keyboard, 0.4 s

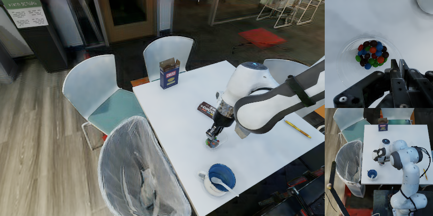R 219 592 339, -13 98 -14, -74 -19 -64, 8. Camera 672, 1 76 65, 100 -2 0

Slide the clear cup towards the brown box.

> d5 r4 w4 k3 j4 x1
